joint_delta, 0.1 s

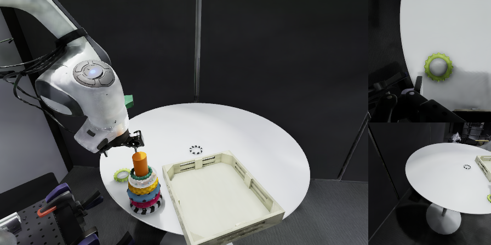R joints 10 -7 -12 -162 63 153 61, 383 26 135, 22 39 -89, 87 -50 -1, 88. Camera 185 -484 536, 60 63 -49, 72 -69 0

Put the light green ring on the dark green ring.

R532606523543621541419499
